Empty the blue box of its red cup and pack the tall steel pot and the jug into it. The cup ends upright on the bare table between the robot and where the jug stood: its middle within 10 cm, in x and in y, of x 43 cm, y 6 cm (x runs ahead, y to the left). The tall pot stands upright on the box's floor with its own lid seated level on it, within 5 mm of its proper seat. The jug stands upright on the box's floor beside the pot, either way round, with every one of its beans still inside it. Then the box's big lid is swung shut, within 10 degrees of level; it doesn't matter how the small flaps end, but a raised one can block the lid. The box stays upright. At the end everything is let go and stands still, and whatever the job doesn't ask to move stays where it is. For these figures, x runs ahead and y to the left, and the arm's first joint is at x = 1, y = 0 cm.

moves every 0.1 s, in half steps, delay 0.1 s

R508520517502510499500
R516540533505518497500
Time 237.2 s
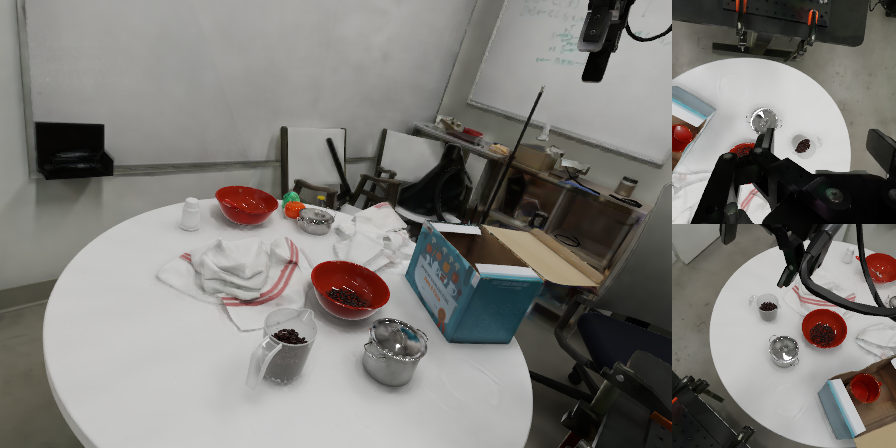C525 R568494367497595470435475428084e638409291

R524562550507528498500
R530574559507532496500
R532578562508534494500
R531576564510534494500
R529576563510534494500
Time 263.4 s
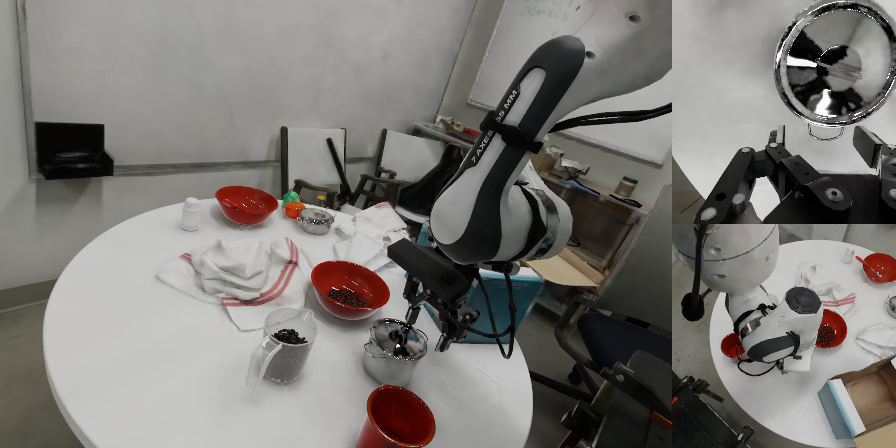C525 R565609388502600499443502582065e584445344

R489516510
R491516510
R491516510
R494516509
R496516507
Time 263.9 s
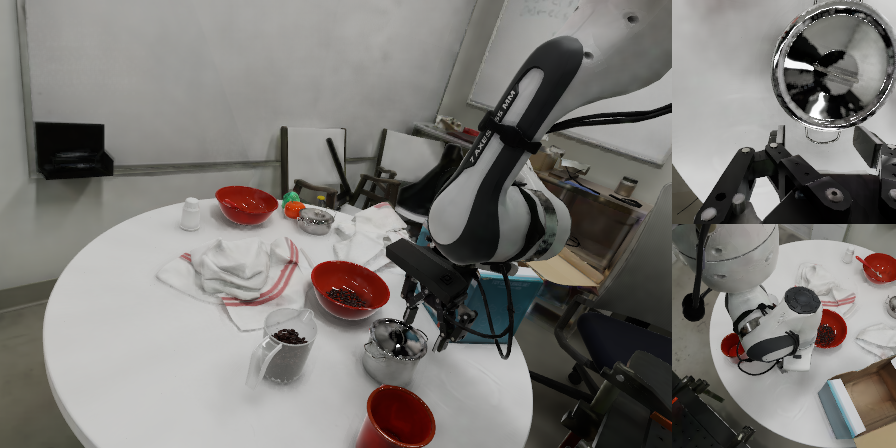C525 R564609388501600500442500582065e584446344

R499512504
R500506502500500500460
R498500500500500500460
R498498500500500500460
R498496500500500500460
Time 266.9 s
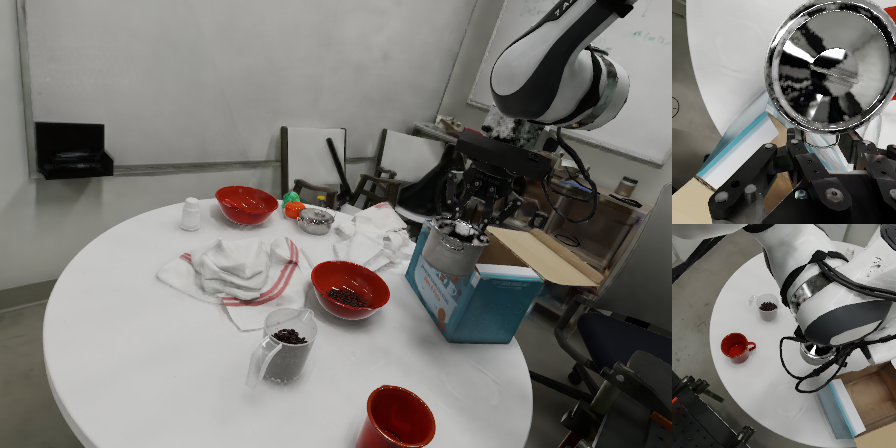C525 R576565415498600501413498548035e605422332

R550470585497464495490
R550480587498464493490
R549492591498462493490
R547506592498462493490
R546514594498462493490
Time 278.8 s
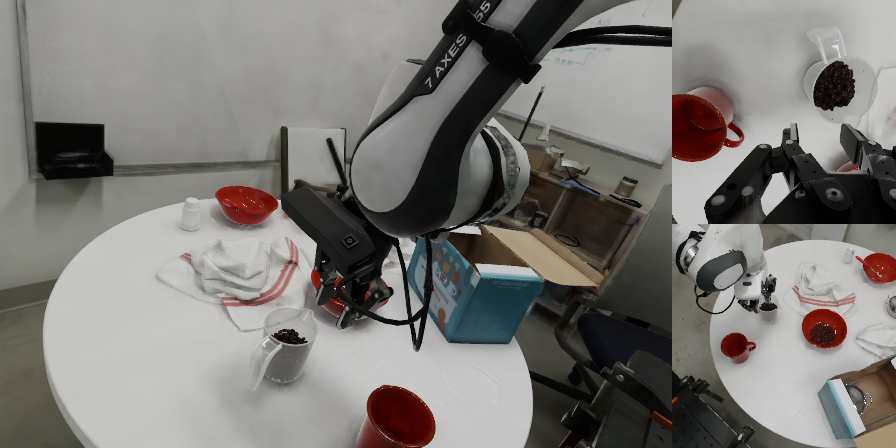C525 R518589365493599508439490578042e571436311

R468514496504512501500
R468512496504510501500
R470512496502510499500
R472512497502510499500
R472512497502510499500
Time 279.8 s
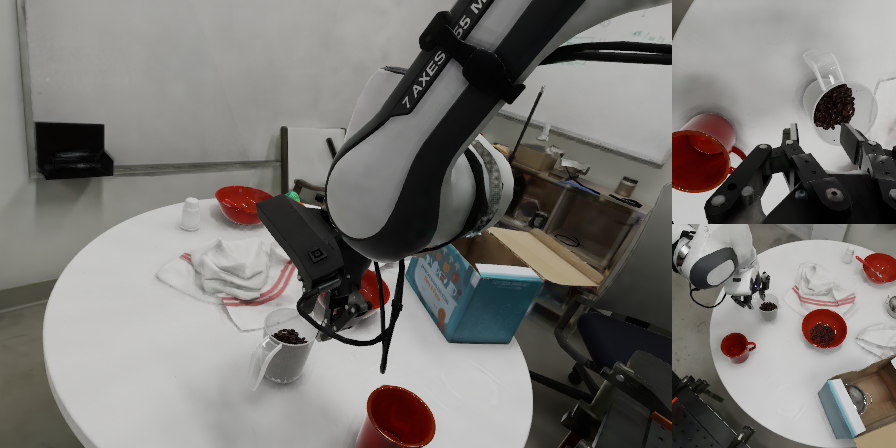C525 R513591361493599510444488582042e567439307

R488504507
R486504507
R489506503
R492506500
R498504500
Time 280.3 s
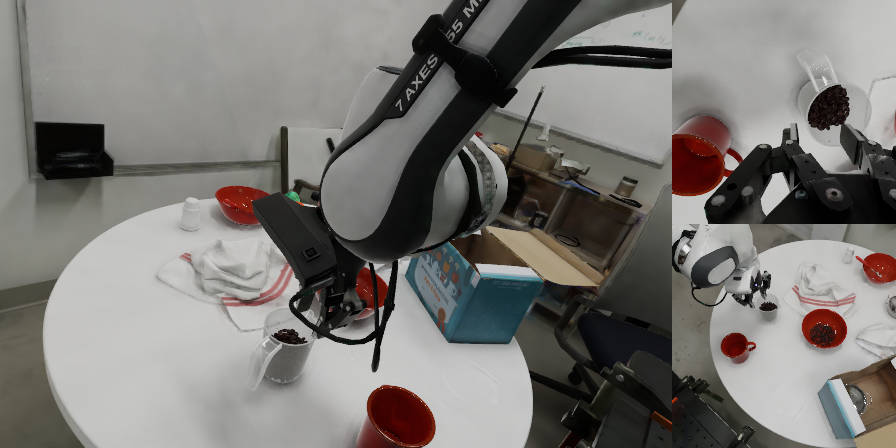C525 R511591362493599511445487582042e567440306

hold
hold
hold
hold
hold
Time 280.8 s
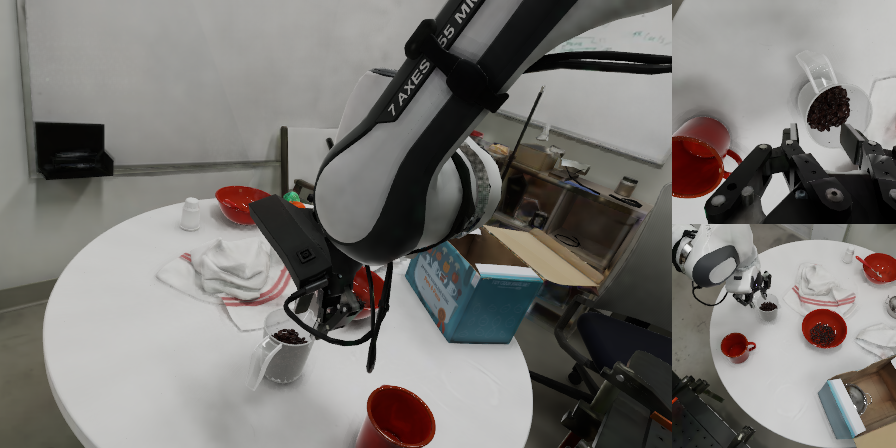C525 R511592363494599511445488583042e566440306

hold
hold
hold
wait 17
R495520503
R492540506
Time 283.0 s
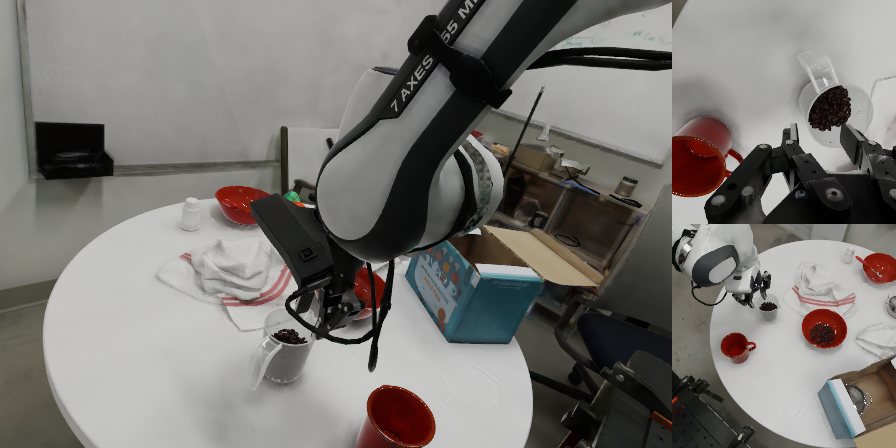C525 R511592362494599510445488583042e566441307

R491558510
R488572515
R485574519
R482572520
R486552513
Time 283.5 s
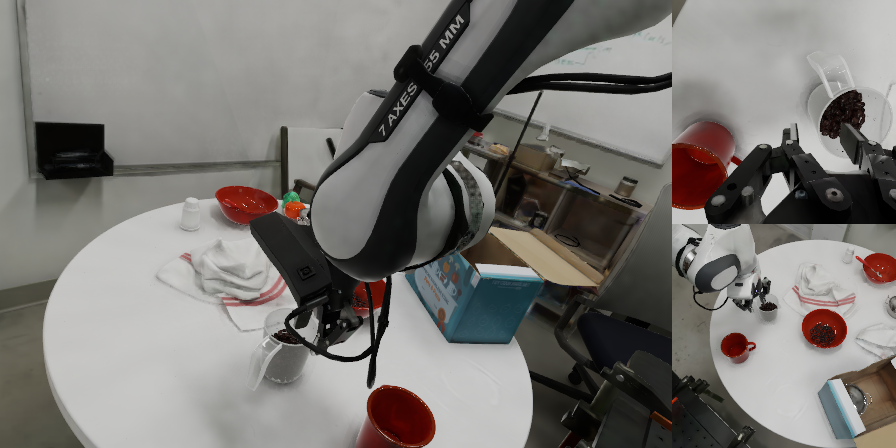C525 R512598361494600508445490583042e564443309

R490534508
R490522508
R487514509
R489514512
R489514512
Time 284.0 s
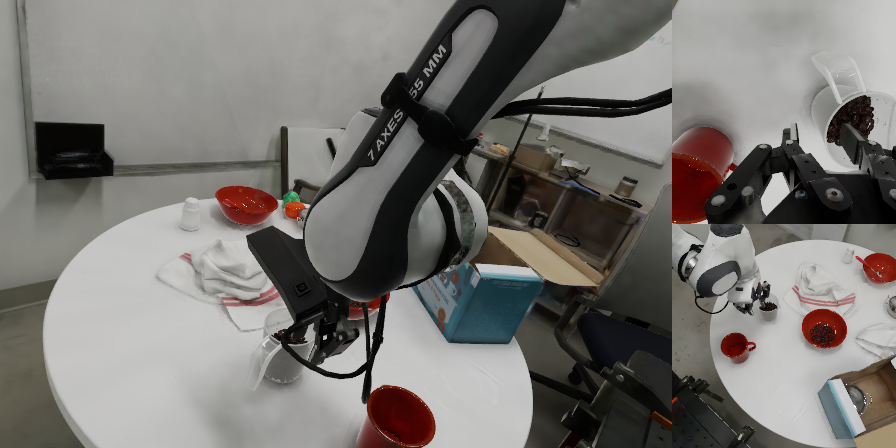C525 R512602360494600508445490583042e562447310

R489514512
R489514512
R491514510504502501460
R492514508504500501460
R495510505502500500460
R496506501502500500470
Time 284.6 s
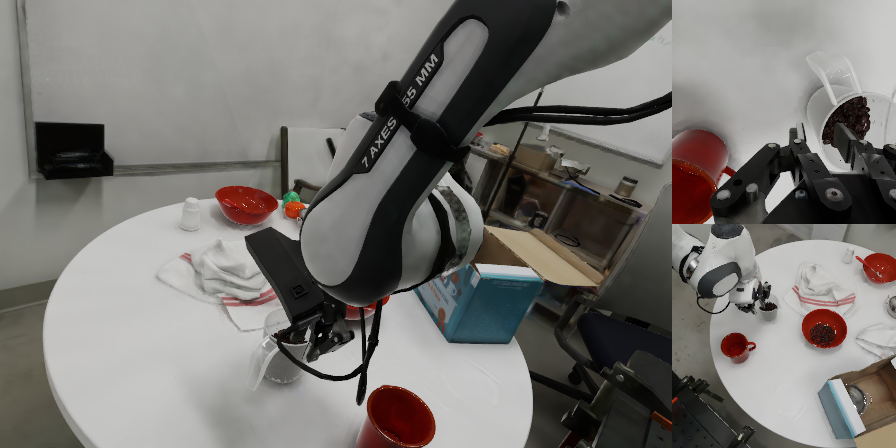C525 R511603362494599510445488583021e562448310

R498502500500500500479
R500498500500500500488
R500496498
R500496498
R500496498
R500496500
R500496500
R502496500
R502496500
R502464499
R505432497
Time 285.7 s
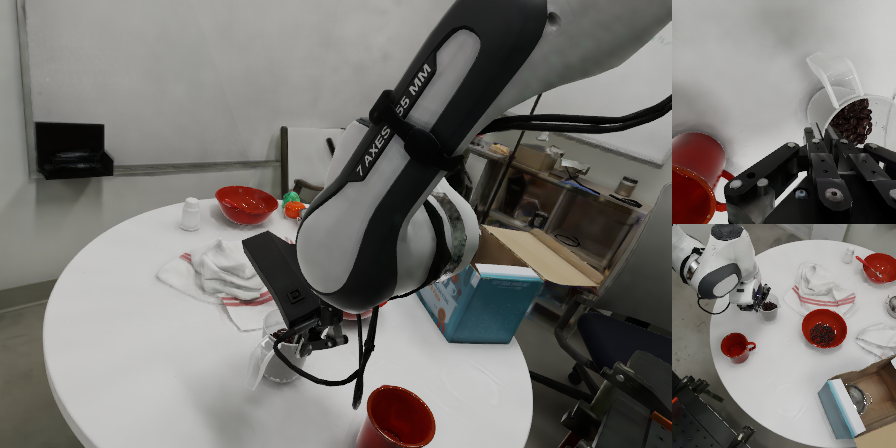C525 R511604362493599511445488583004e562447309

R519396507
R539370508496504499497
R562378518495506497497
R577396524495508497497
R587422531495508497497
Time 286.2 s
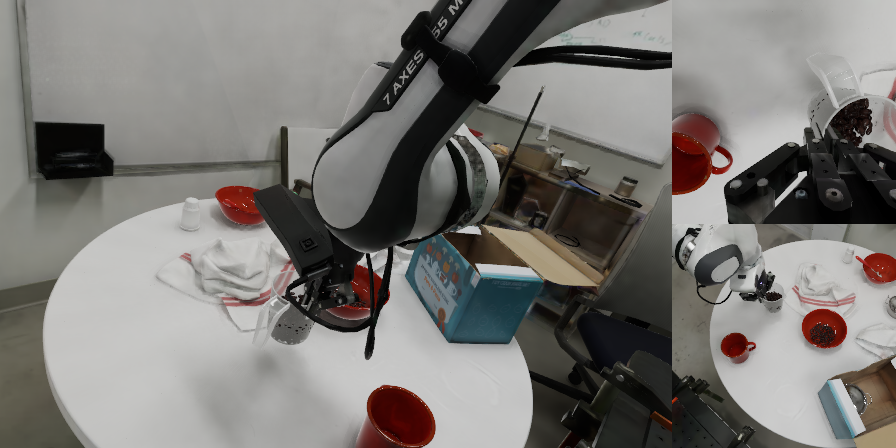C525 R513586368492599513448485584004e568439306

R592442536495506497497
R591454538495506497497
R587456541495506497497
R584454544495506497497
R581452546494504499497
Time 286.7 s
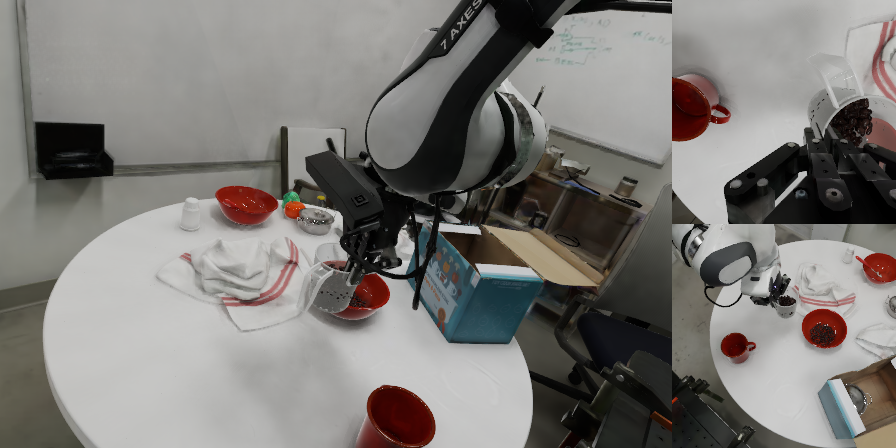C525 R526578379494599514453485587004e576431309

R579452545494504499497
R580452543494504499497
R580452543494506499497
R578454543494506500497
R578454543494506500497
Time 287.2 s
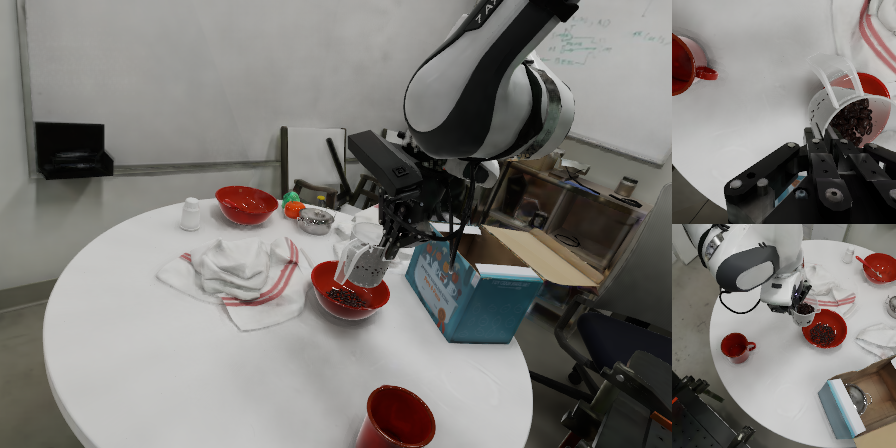C525 R539571390495599514457485589004e582426312

R578454543494504500497
R577456545494504499497
R575458544494504499497
R575460544494506500497
R575462546494506500497
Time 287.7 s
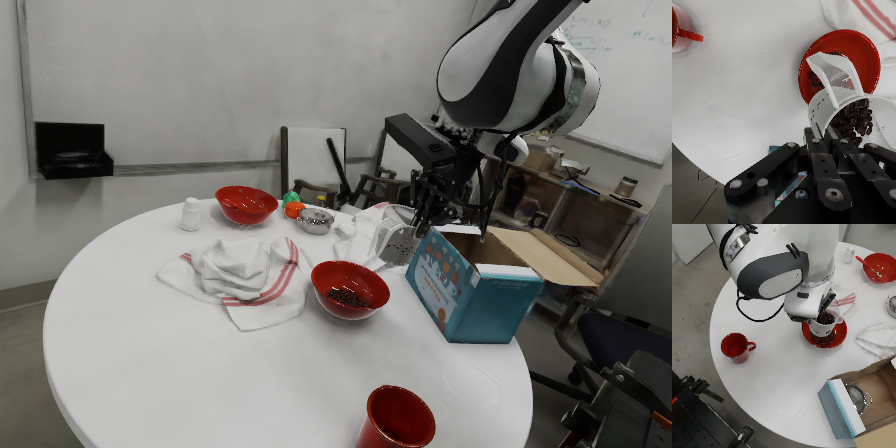C525 R552565402496599513462486591004e588423316

R574462548496506501497
R573464552496506501497
R571464555496506499497
R570466557496506499497
R571468560496506499497
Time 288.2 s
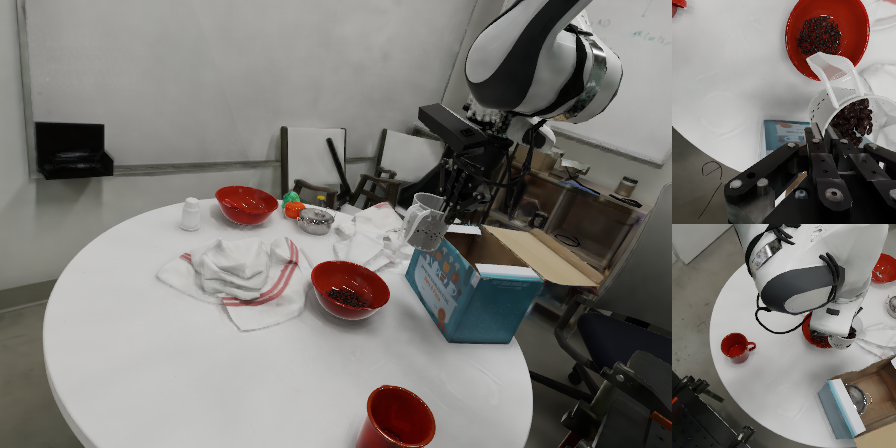C525 R565560412496599514467486593004e594421319

R571472560496506499497
R573474562496504499497
R573478562496504499497
R572482564496504499497
R574486566496506499497
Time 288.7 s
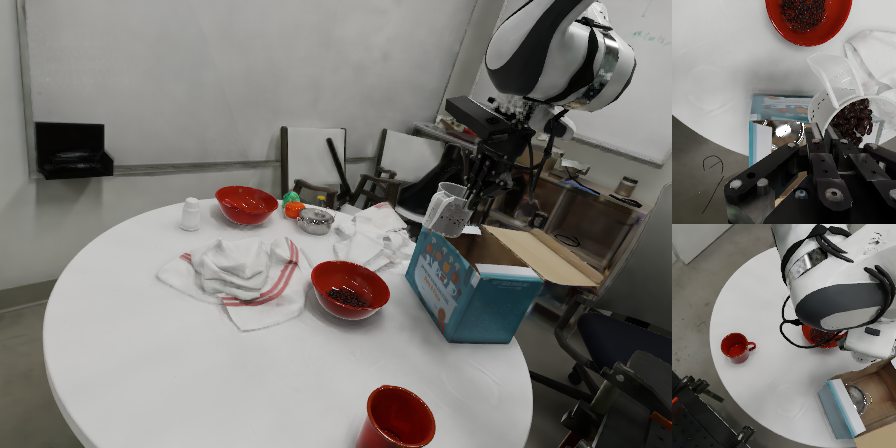C525 R578556424496599514471486595004e597422324

R573492568496506499497
R573498570496506499497
R551504552497504497497
R543508548497504497497
R537510542497504497497
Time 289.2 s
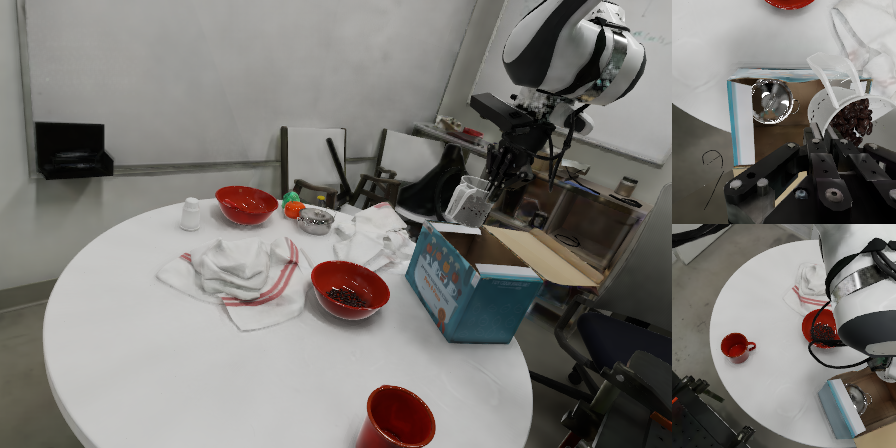C525 R590553434496599514475486596004e599423328

R535510542496504499497
R528508534
R527508530
R524508527
R521508524496502499497
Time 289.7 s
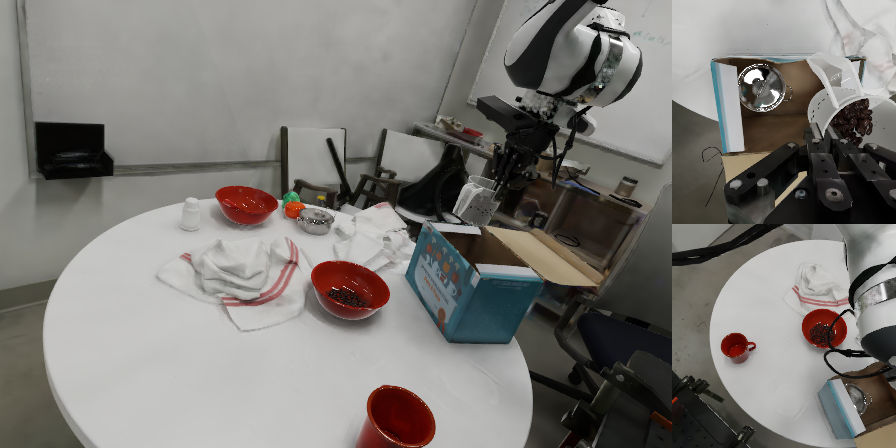C525 R596554439497599514477486596004e598426332

R519508521
R517508521
R516508519
R518508519
R516508517496502501497
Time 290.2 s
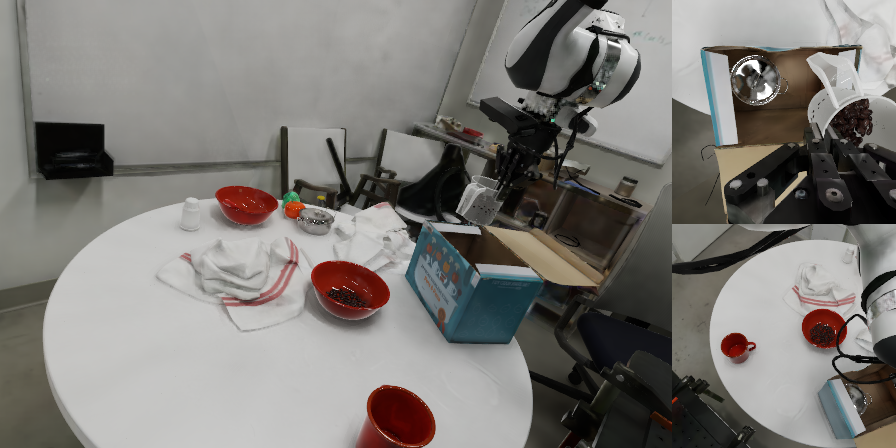C525 R599554443498599514478486596004e598427335

R513508514
R508508510
R504506507
R503506505
R503506503
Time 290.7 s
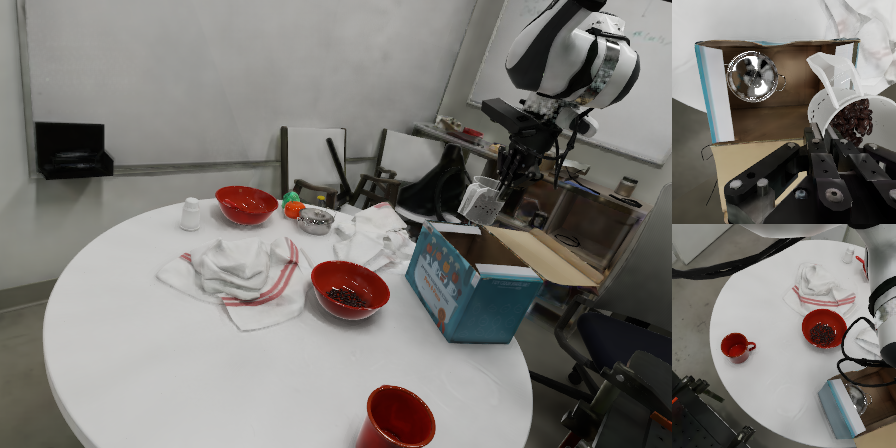C525 R600555444498599514478486597004e598428336

R503506503
R505504503
R505502503
hold
hold
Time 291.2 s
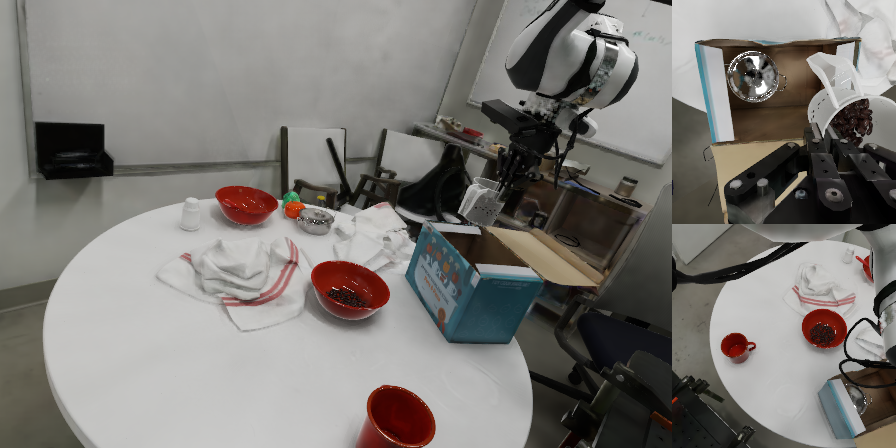C525 R601555445497599512479488597004e598429337

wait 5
R503522505
R503542511
R503564513
R504580516502498499497
R504588517508498500497
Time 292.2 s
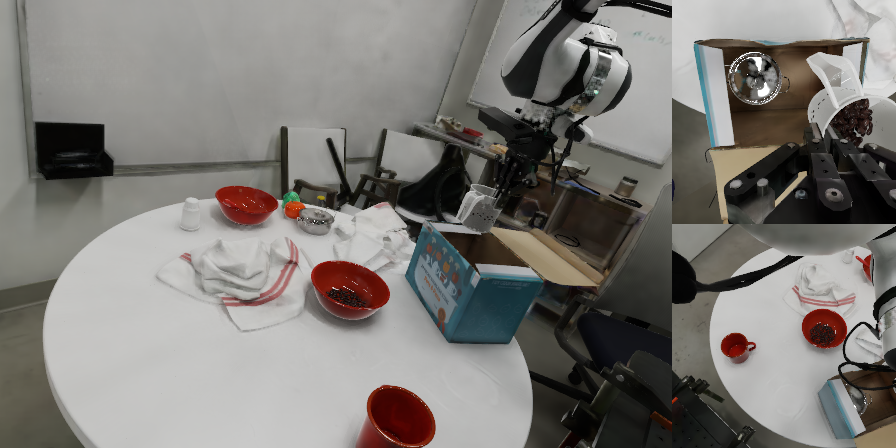C525 R601562444497599510478490597004e598432340

R502590517512500501497
R502590517514500502497
R502588517514502502497
R504586516512502501497
R504584516510502501497
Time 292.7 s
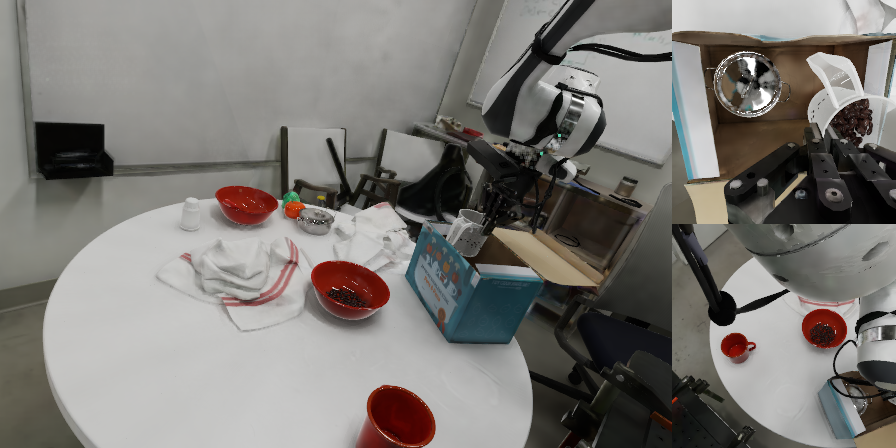C525 R600579445495599515478485596004e596440348

R504584516509502498497
R504580516507500498497
R504558516
R505552514500502498497
R505544514497502497497
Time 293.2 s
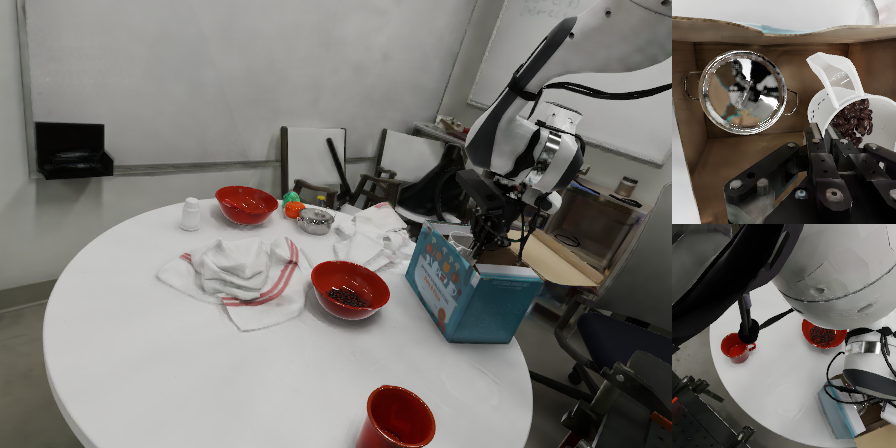C525 R600592445496599515477484596004e595448354

R505540514495502497497
R504532509
R504528507
R505524503
R504522501
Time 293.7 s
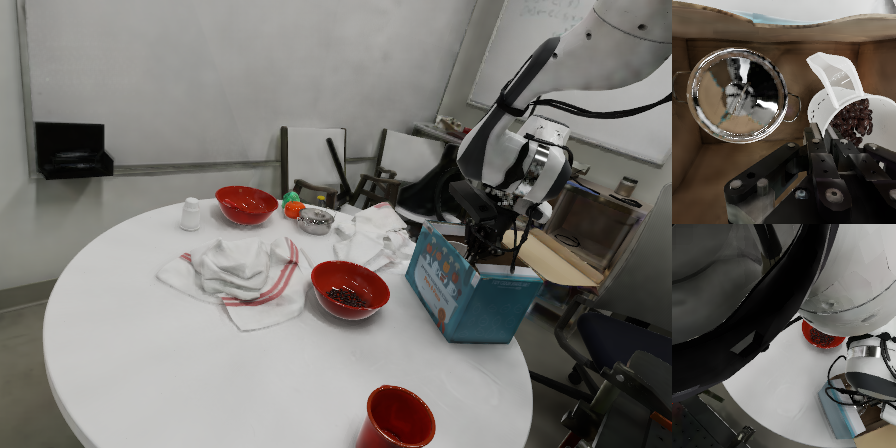C525 R600599446497599513476487596004e594454357

R504522499498506500497
R502522499
R501518496
R500516494
R499510496
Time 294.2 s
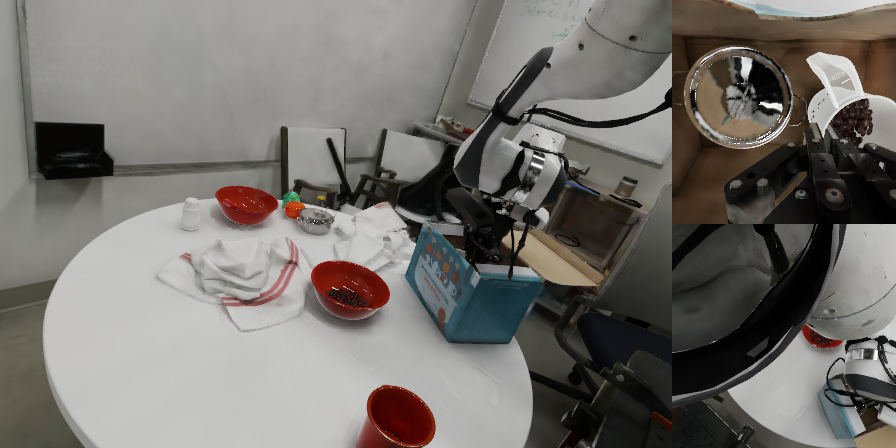C525 R600602445497599511475488596004e593456358

R500506500
hold
R501500502502506500497
R501502502502506500497
R500500500502506500517
R500500498502504499517
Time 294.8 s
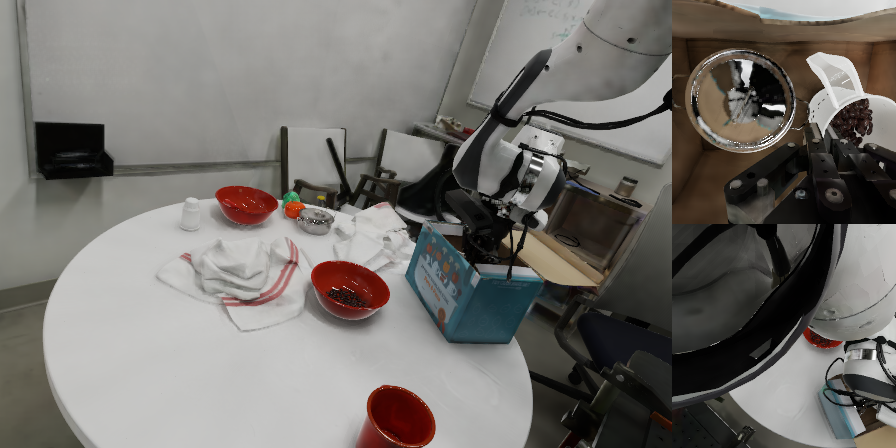C525 R600603445497599511476489597004e593457358

R500500498502504499516
R500500498502502499507
R499472496
R500444494
R500412492
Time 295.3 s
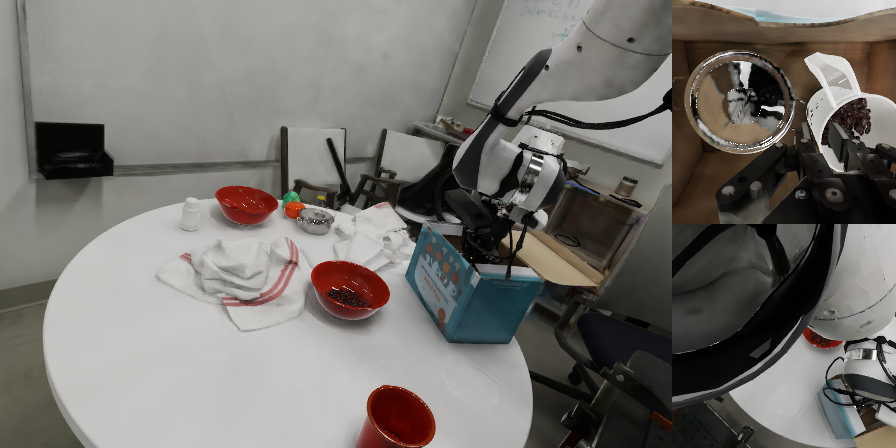C525 R600601446497599512477488597021e593455357

R504386485
R521366476492500508500
R534352474485498517500
R548352475482498522500
R555358479481496524500
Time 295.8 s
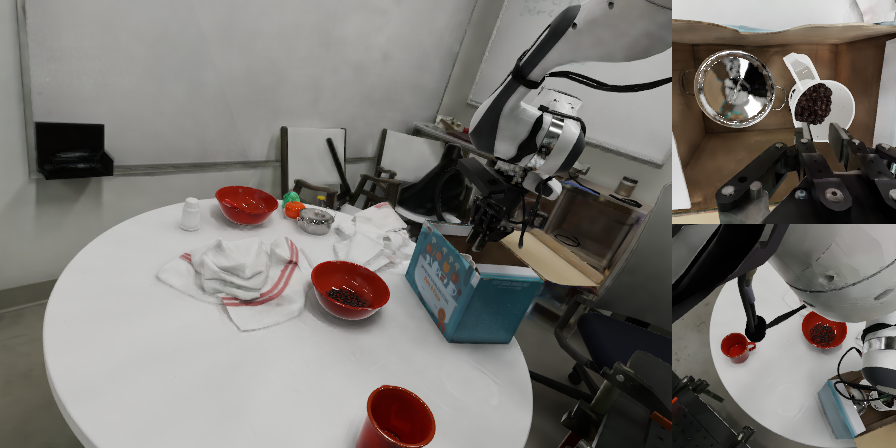C525 R602581449491599510479488597021e597445352

R542402474487496517500
R524444471491496510500
R508480469495494503500
R498502467494494499500
R498506468495494497500
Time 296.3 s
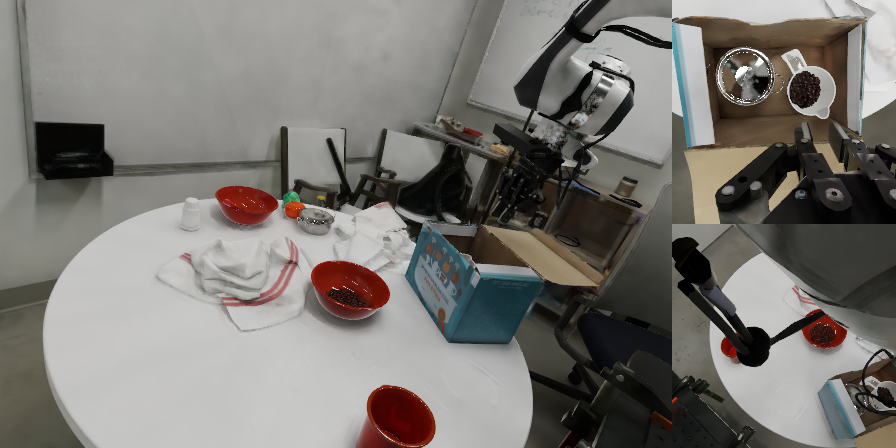C525 R607568449482598506480490598021e605436349

R499504473497494497500
R501500480
R502494486
R504490493
R504490499
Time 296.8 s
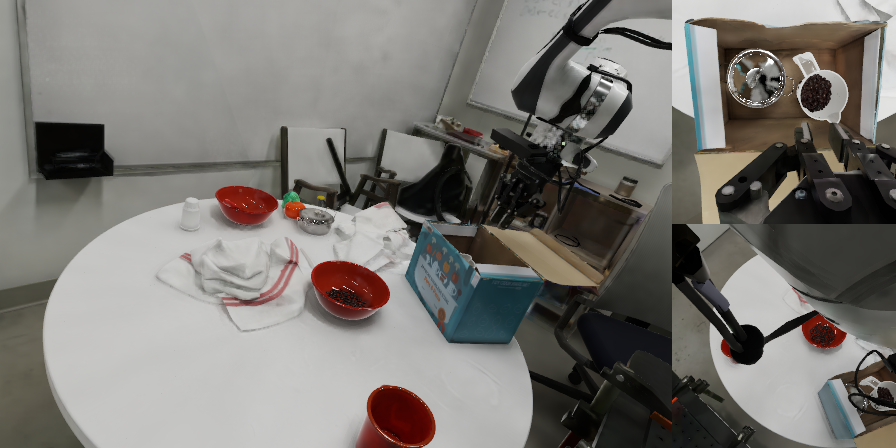C525 R606569446483599503477493597021e605436349

R504492501
R503498503
hold
R501504502
R501504502
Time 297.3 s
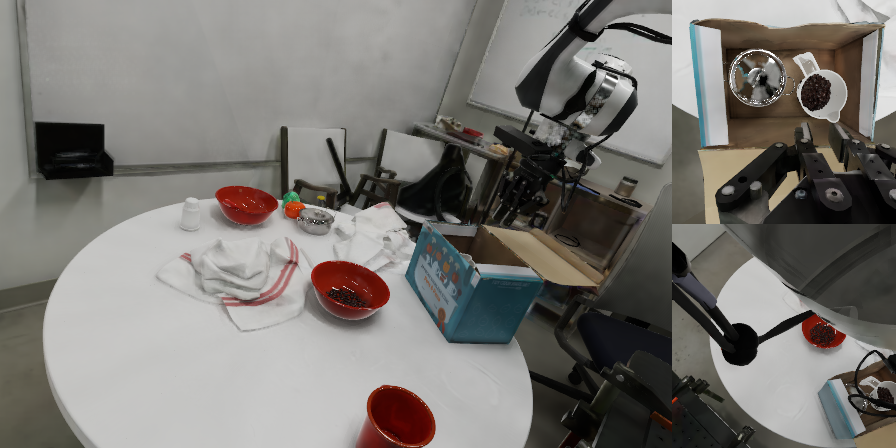C525 R607568446483598504477492597021e605435348

R501504502
R501504504
R501504504
R501504504
R501504504
R501504504
R501504502
R501504502
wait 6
R524498510497500505500
R549498517494500509500
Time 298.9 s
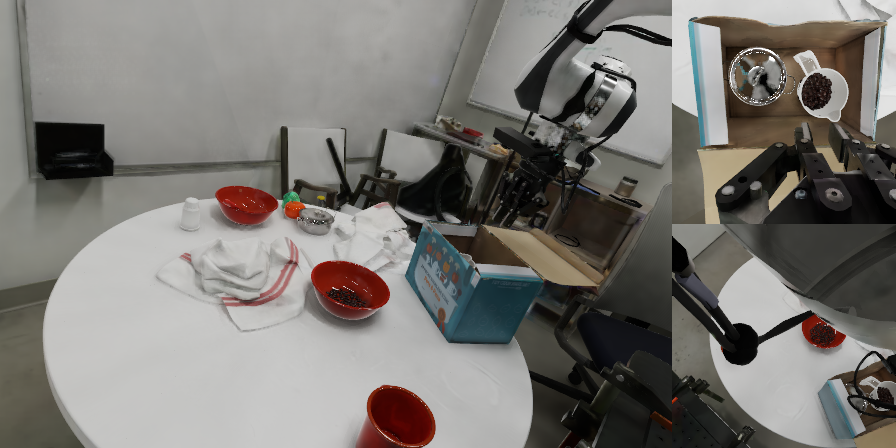C525 R608568446484599504477492597021e606435349

R575498523492500515493
R588498529489498520493
R591498532488498524491
R586498534487498526500
R578500534487498526494
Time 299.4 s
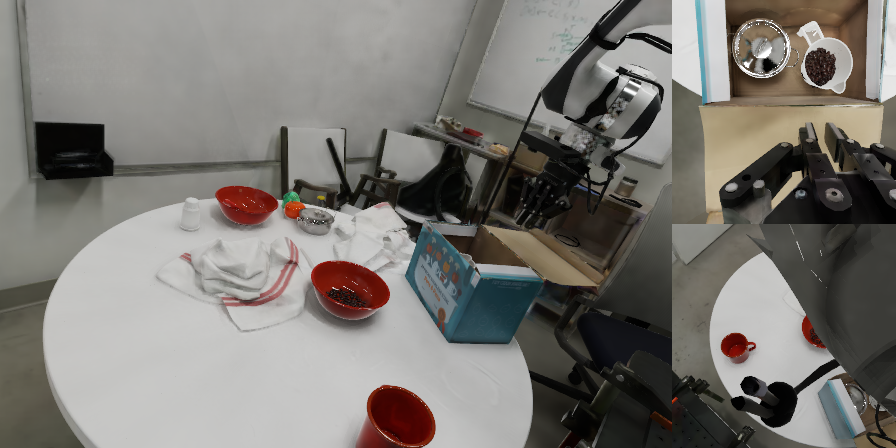C525 R625568449476597499477496597010e613438354

R574502535490496524500
R571504537490496524493
R571504537489496526500
R574504540490498524495
R576506540490498522500
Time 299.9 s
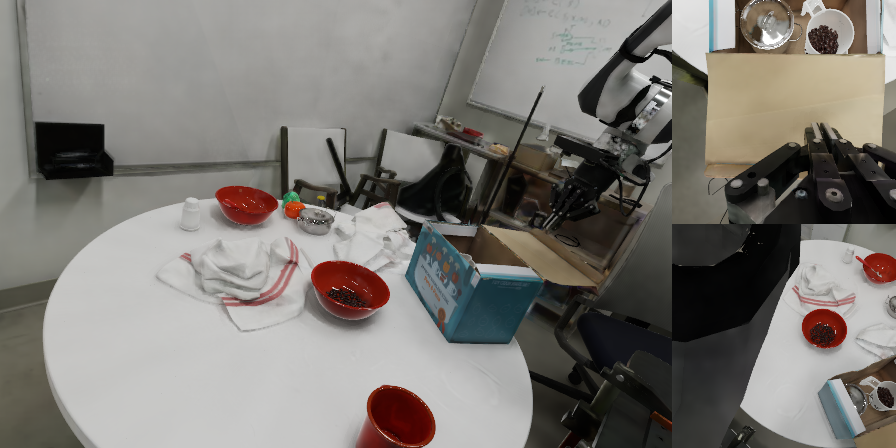C525 R640567453467594493476499597002e623445361

R578508541494498517500
R579510539497498512500
R571526537498498510500
R564542533498498508500
R535564523498498508500
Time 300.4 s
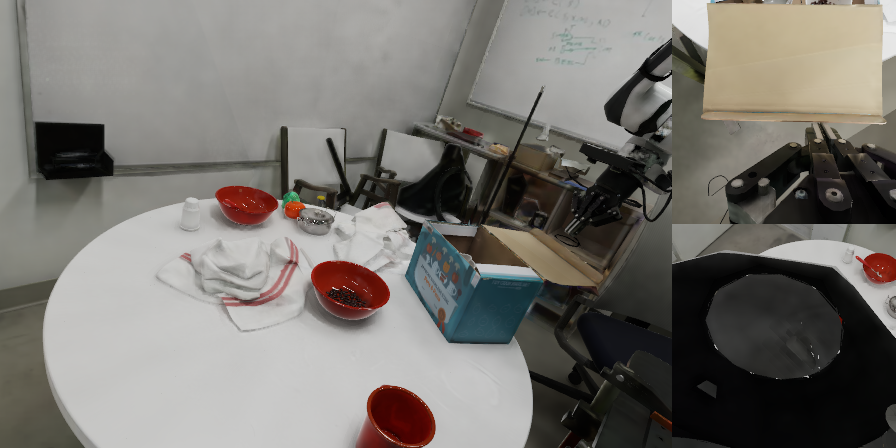C525 R657570458462592490476500597001e634456367

R513582516498500508500
R485592509498500508500
R473594508500500506500
R463568507
R457542506503502505500
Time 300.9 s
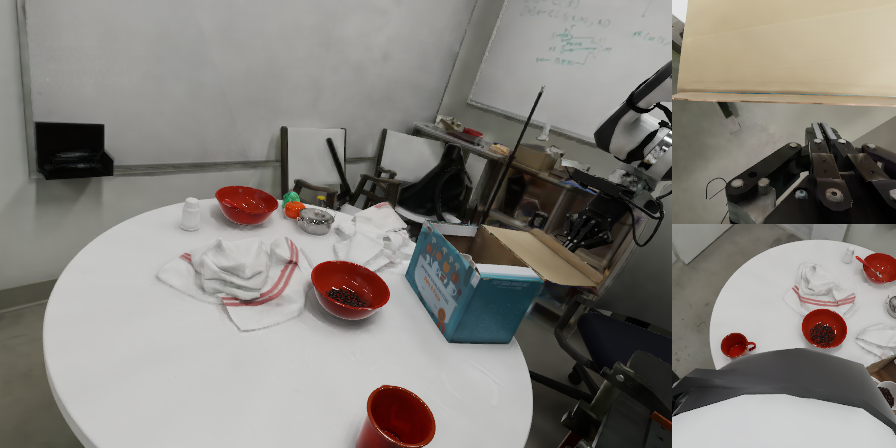C525 R658587458461591488475502597001e637466371

R460496504503502505500
R462460503503502505500
R469436498503504505500
R475422494501506504500
R477410486501506504500
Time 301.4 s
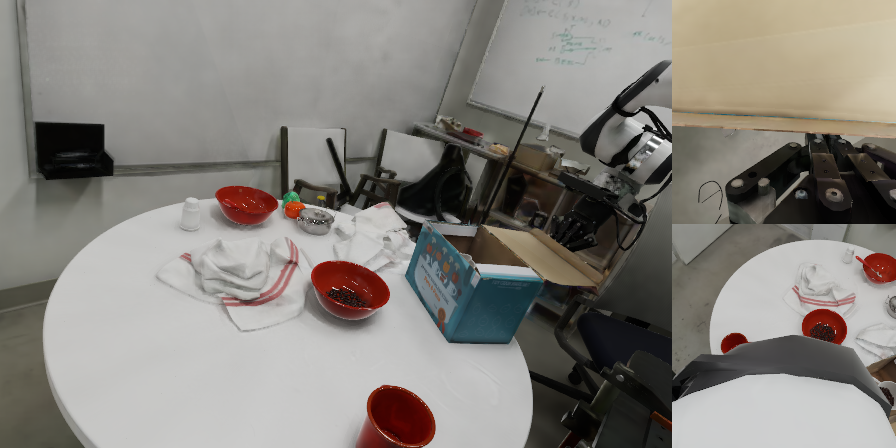C525 R652585460461591489473500596001e634466371

R475404477499506504500
R466398471497506505500
R456394464495506505500
R445394457493504504500
R436396453493504504500
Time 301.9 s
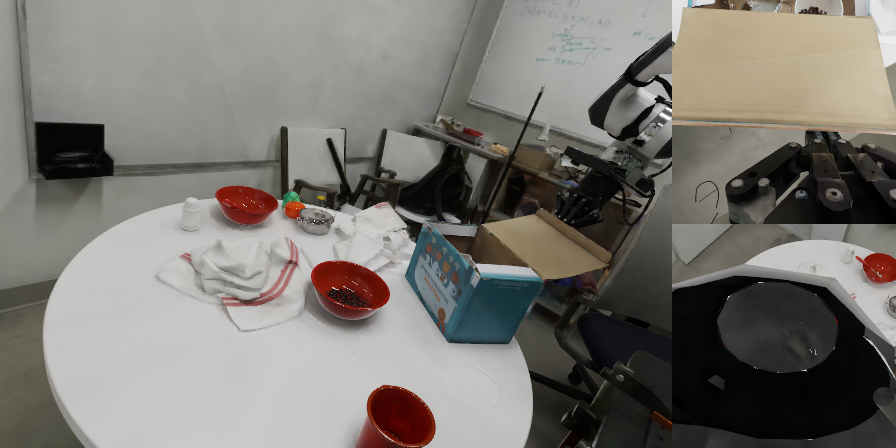C525 R647570461460591492474497597001e631455367

R428406451493504502500
R425414448493504502500
R419424446493504502500
R419432446493504502500
R417444446493504502500
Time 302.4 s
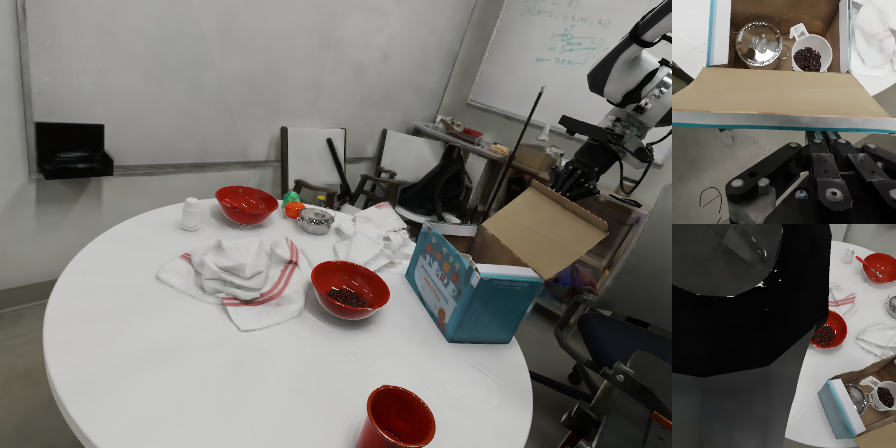C525 R633556457460591491473498596001e625444360

R414452447496506501500
R414466449496506501500
R412476450496506499500
R412488450
R411498452
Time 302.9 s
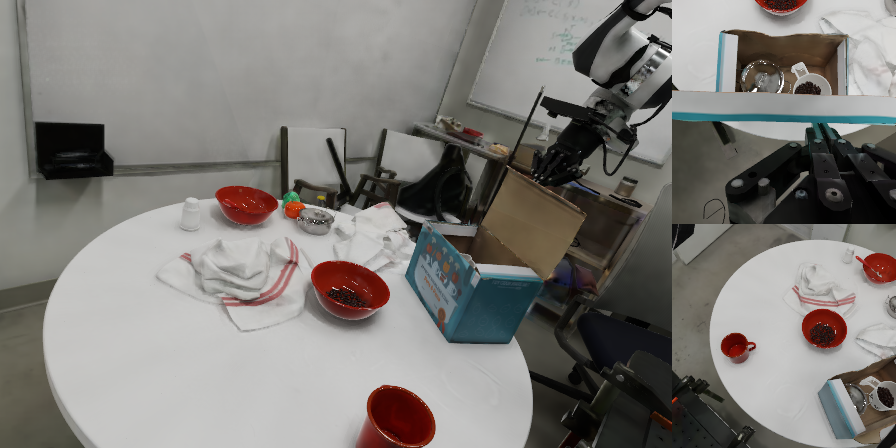C525 R616551452460591489474500596001e619438355

R411510454
R412520457
R417530460
R421538463499506504500
R424544466499506504500
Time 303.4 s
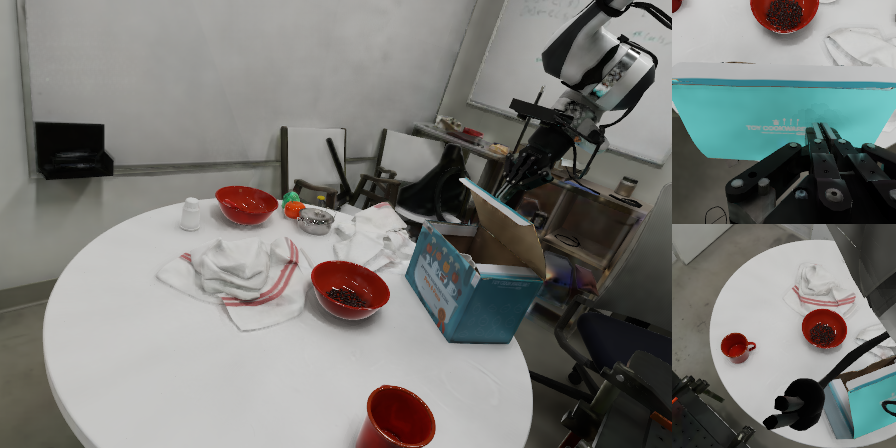C525 R600558447461591489473500596001e613436352

R425548470499506504500
R428550473499506504500
R429552478500508502500
R441552481500508502500
R450552485498506501500
